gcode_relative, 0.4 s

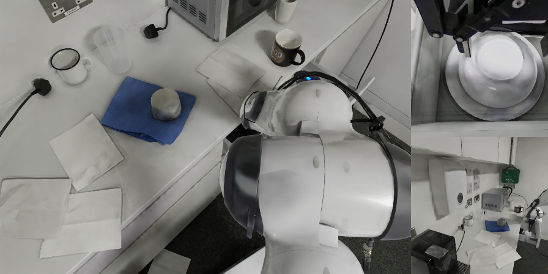R 427 -391 -121, 0 1 -100, 26 -97 -1, 87. Camera 173 38 741, 40 -23 -89, -49 -87 0

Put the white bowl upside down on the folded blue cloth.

G91 G1 X-0.8 Y1.4 Z-15.1 A0.0 B0.0 C0.0 S87.5
